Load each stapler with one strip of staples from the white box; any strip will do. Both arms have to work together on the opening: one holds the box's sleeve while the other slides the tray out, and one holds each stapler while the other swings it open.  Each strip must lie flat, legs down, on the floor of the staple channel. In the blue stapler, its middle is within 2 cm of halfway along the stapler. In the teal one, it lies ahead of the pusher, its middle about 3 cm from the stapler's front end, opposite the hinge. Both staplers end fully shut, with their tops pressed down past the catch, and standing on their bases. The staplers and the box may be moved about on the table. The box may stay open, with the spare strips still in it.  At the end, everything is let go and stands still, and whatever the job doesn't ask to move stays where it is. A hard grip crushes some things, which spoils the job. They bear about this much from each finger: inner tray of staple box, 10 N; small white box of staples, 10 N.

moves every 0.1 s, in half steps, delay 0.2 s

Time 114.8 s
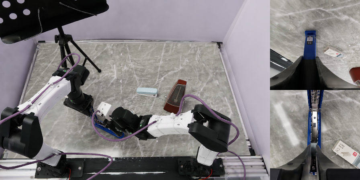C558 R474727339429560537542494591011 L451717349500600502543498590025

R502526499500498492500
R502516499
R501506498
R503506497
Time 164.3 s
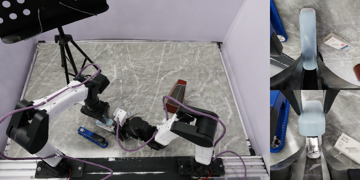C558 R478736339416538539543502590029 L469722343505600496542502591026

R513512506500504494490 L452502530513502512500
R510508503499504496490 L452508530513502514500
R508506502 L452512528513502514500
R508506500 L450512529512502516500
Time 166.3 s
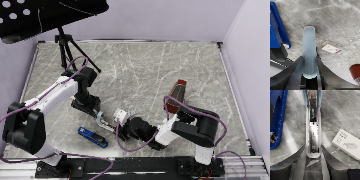C558 R480738339418540540544500590029 L459720348505600499543499590026

L488516507504500507500
L490514507505500506500
L490514505505500506500
L493514504
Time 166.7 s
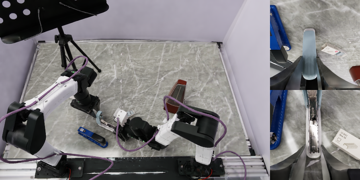C558 R480738339418540540544500590029 L458720349503600500543499590026

L493514504
L494512505
L495512503
L495512503
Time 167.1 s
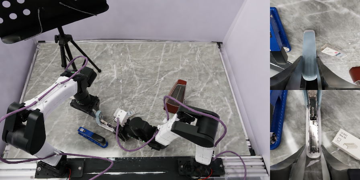C558 R480738339418540540544500590029 L458720349502600501543498590026

L497512503
L498512501
L498510501
L498510501
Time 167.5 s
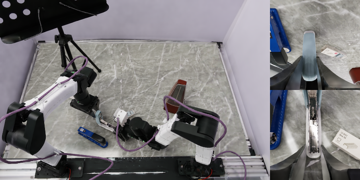C558 R480738339418540540544500590029 L457721350501600501543498590026

L499510502
L499510502
L499510502
L499510502
L499510502
L500510500
L500510500
R498500499500500500520 L500510500
R498500499500500500520 L500510500
R498500499500500500517 L500510500
L500510500
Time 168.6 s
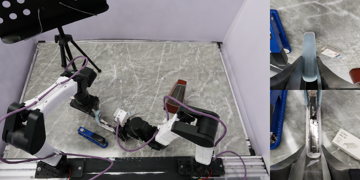C558 R480738339418540540544500590030 L457721350501600502543498590026

L501508498
L501508498
L501508498
R526472491500500500500 L502506494
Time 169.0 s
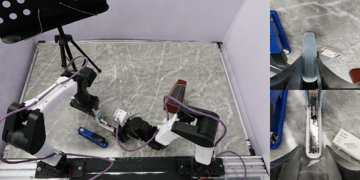C558 R480738339418540540544501590047 L457721350500600502543498590026

R552444480500498500500 L503500488494500498507
R578440489495506496500 L503498488494500498500
R585432508490516497500 L503496488494500498500
R560440524491520504500 L503496488494500498507
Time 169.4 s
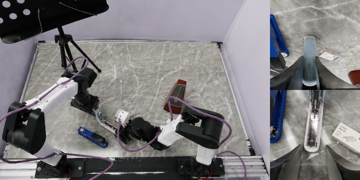C558 R485737337420544540544500590047 L457722351499600505543496590022

R552456542487524501500 L503496490495500496500
R547468553484524497500 L504496493
R537466559485522500500 L504498495497500497507
R514446573488524505500 L504498495
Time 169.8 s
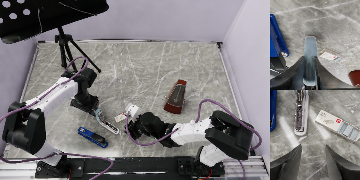C558 R494730340424548544551502586047 L456722351499600504543496590019

R491428581491522510500
R482424578494520513500 L501498498500500500507
R475434586493522510500
R471454585488522505500
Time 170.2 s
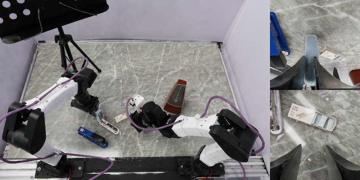C558 R503731351437560550566506575047 L457722350500600503543497590017

R469462578488520505500 L499498502500500500507
R455464570490522505500
R447464555494522507500
R437466551496522507500
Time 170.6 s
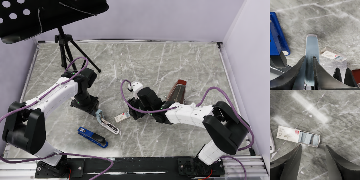C558 R501728363445566551574510566047 L457722350500600502543498590014

R442466548498520508500 L501498504
R455472533504514509500 L501498504
R466476524507508510500 L501498504
R474478518511506513500 L501498504
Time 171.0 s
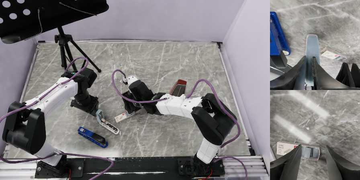C558 R496730369453572551581512558047 L457722350500600502543498590013

R472478517511504513500 L501498504
R472480517513502514500
R472482517515502515500
R470482518515500515500
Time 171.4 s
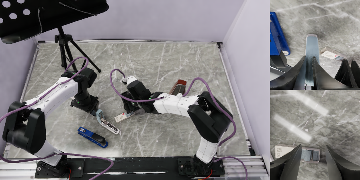C558 R496732369455573551582512556047 L457722350500600502543498590013

R472480517515500515500
R473476515515500515500
R473472515515500515500
R473468515515500515500
